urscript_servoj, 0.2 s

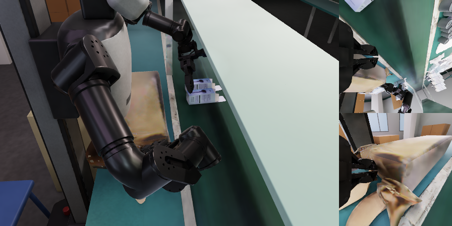R joints -47 -49 78 -107 -95 68 14, 124 -50 71, -56 58 -59, 43 -40 -81, 2. L joints -55 78 -71 -91 75 49 -55, 361 302 149, 1 -78 -62, -47 -55 69, 3. Camera 181 -809 818, 6 81 -58, 100 -7 0
servoj([-0.8177, -0.8538, 1.3641, -1.8699, -1.6620, 1.1798, 0.2366]) # right
rq_move(250) # right
servoj([-0.9623, 1.3674, -1.2430, -1.5850, 1.3031, 0.8550, -0.9561]) # left
rq_move(248) # left

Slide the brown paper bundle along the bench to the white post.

servoj([-0.8390, -0.8228, 1.3574, -1.9190, -1.6129, 1.1806, 0.2711]) # right
rq_move(246) # right
rq_move(246) # left
